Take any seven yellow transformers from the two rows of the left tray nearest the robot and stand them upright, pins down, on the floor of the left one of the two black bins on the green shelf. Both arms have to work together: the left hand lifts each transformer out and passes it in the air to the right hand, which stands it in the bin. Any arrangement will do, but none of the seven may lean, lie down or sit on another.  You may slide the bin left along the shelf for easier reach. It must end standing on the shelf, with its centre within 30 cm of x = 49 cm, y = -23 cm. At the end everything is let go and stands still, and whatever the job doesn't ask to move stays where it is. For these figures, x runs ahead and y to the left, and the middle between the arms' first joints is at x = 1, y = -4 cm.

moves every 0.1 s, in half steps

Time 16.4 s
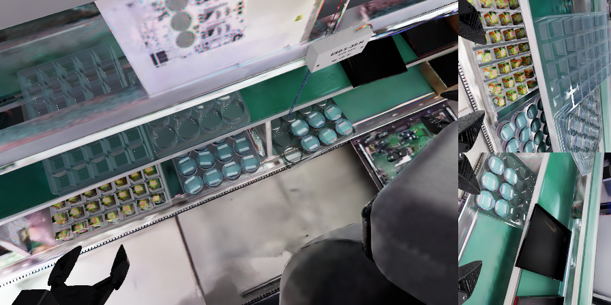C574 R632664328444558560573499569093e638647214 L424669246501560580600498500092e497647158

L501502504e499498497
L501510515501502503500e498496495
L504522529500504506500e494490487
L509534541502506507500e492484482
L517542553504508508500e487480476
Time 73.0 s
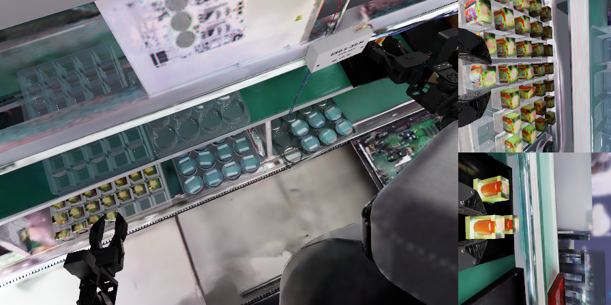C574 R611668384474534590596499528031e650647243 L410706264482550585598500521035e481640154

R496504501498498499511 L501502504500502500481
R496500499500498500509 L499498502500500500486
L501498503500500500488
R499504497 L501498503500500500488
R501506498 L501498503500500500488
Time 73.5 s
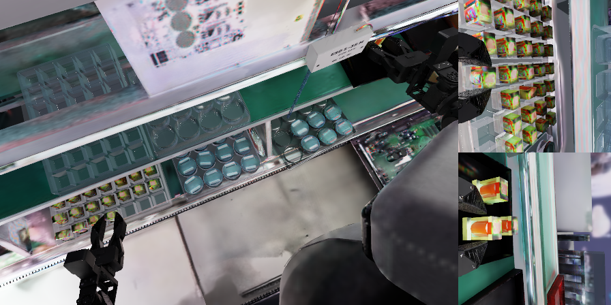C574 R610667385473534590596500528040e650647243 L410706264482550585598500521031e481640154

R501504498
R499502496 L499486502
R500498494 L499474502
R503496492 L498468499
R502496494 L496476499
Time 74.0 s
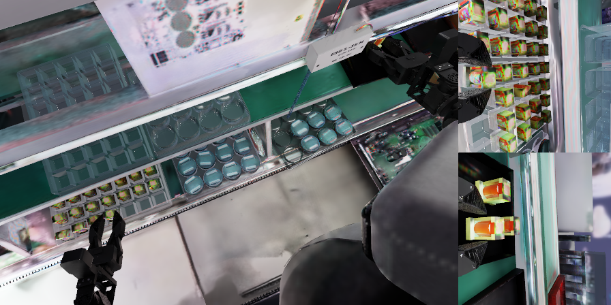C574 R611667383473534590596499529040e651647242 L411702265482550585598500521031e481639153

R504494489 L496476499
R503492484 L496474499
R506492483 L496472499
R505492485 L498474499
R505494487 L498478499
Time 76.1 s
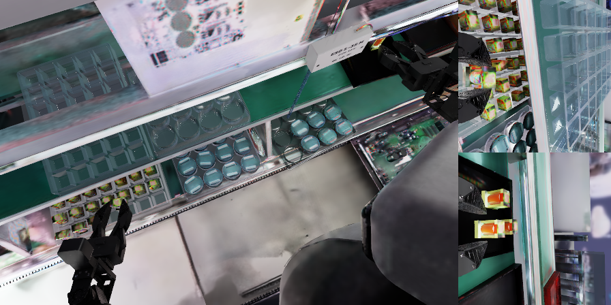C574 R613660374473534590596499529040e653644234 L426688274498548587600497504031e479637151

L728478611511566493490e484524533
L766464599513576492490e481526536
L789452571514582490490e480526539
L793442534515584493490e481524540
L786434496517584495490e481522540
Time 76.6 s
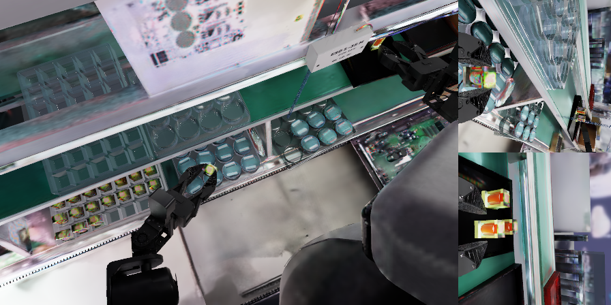C574 R613660374473534590596499529040e653644234 L494679291558538572579495439031e474643160

L763432460514580496490e482520538
L728434432514576496490e483516534
L688440418513568498490e485514531
L643452419511556500490e487510525
L601464432509540499490e491506518
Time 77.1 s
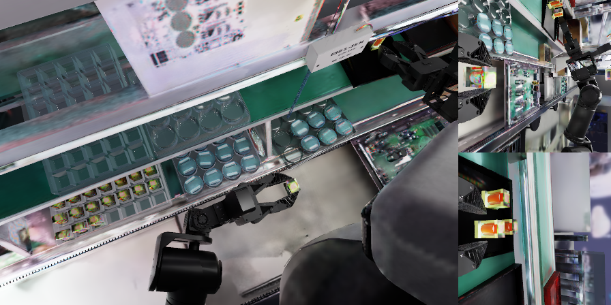C574 R613660374473534590596499529040e653644234 L542665274589532532532503405031e471646168

L558480457506524500490e495502509
L524490481502510501490e496502505
L506496496
hold
hold
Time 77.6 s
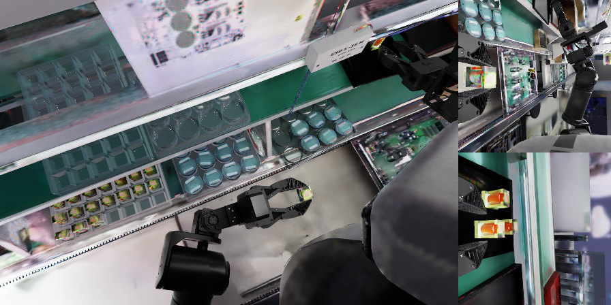C574 R613660374473534590596499529040e654643234 L547663270591532526525505403031e470646169

hold
R486496493501492496500e509492499
R439490468505470487500e534470495
R374488423507440475500e566438494
R313508357505412468500e587408499
R281536280497390467500e591388513
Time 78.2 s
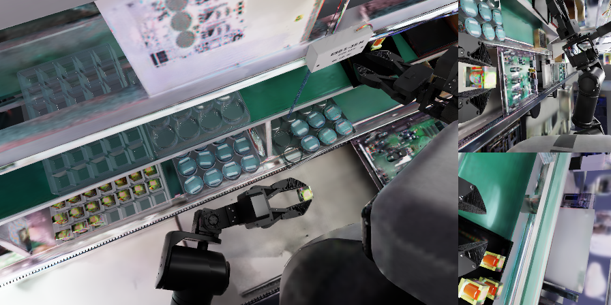C574 R584658353439538570569482570040e665631234 L547663270591532526525505403031e470646169

R366538344492430480500e553428512
R383542303488426485500e544428524
R368546209483396483500e551408542
R412536282482428490500e533436533
R453522297482438491500e521448535
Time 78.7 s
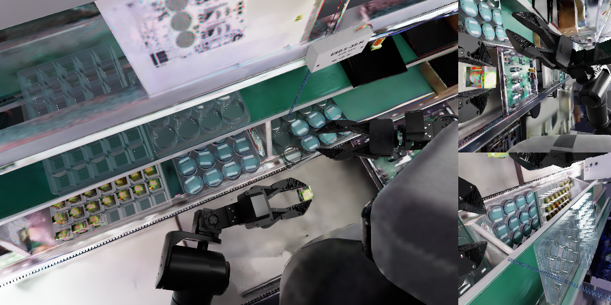C574 R557666304415551516510485598040e677613240 L547663270591532526525505403031e470646169

R467510272481428493500e519446541
R479500308482442498500e513458534
R498504421492478499500e505482515
R500502481
hold
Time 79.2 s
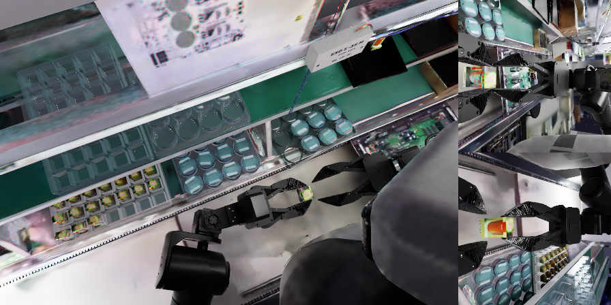C574 R552667272417553482475495597040e680606246 L547663270591532526525505403031e470646169

hold
hold
R491506497 L506502500
R481512493 L513502500499500497490
R479514495 L516500502
R482514496 L517498506
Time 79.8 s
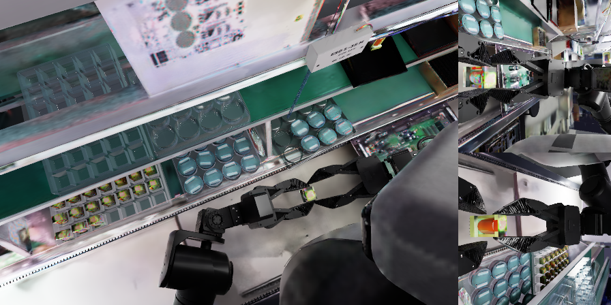C574 R549669270417553481475495597040e679606251 L549663270592531525525504403031e471647169

R490508499500500500478 L511498506
R498502499500500500478 L505496504
R499502502500500500483
R499500502500500500488e499496508
R501500503500500500488
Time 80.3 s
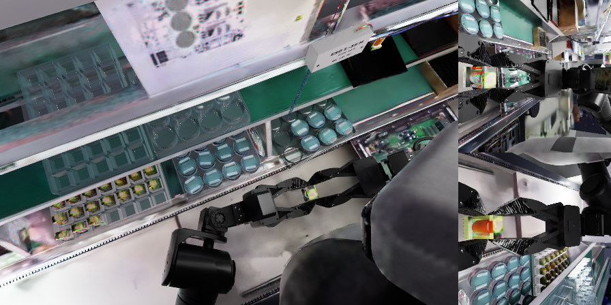C574 R548669270417552481475495597031e679606254 L550663270592531525525504403031e471648170

R501500503500500500488
L500498500501500498514
L498498499501500498512
L492492499500500500510
L488490498
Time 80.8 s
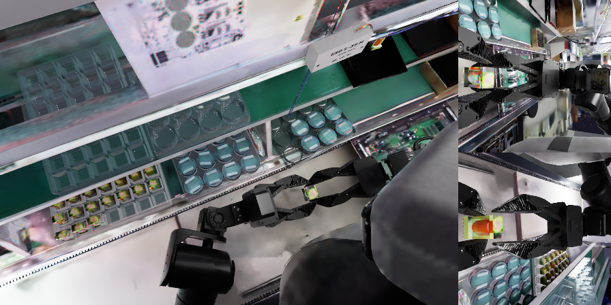C574 R548670270417552481475495597031e679606254 L550662270592530525525504403041e471648170

L489486496
L489488494
L489490494
L491492497
Re500492511 L492494497
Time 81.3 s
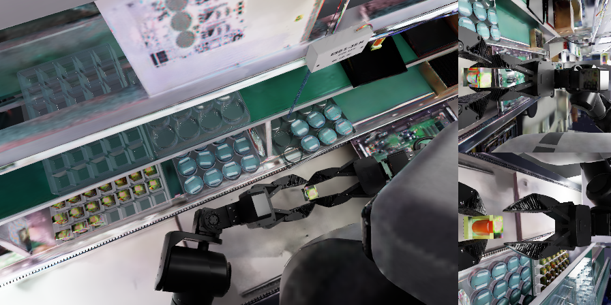C574 R548669270417552481475495597031e679606254 L548658270592530525525504403041e470647169

R500494500e501490509 L492486497
R501488498 L491476495
R499482497 L491472497
R499482497 L492478497
R499490497 L494490498
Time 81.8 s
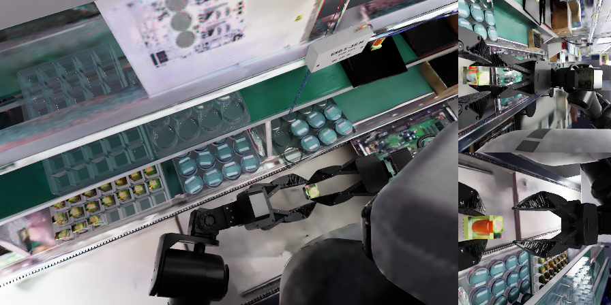C574 R548667271417553481475495597031e679605254 L546653269592530525525504403041e470647169

R499496497
hold
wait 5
L487508512498494499500e501500498
L453528543496480501500e505498493
L399558581491458501500e510496484
